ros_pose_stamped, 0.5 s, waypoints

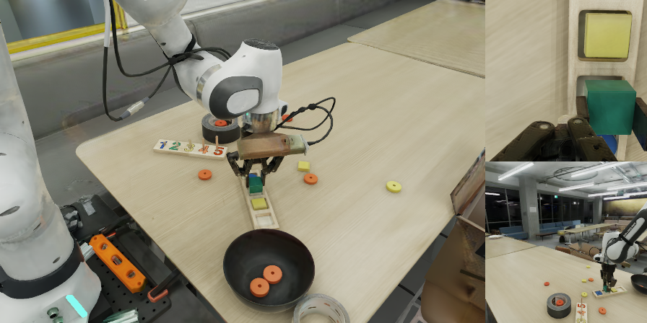R 464 -61 45, 0 0 -100, -85 53 0, 33. Camera 3 -516 602, 54 58 -61, 74 -68 0
pose: {position: {x: 0.4644, y: -0.0611, z: 0.0452}, orientation: {x: 0.486, y: -0.874, z: -0.002, w: 0.001}}
gripper: {position: 0.0330}

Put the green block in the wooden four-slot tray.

pose: {position: {x: 0.4672, y: -0.0609, z: 0.0392}, orientation: {x: 0.486, y: -0.874, z: -0.001, w: 0.001}}
gripper: {position: 0.0000}
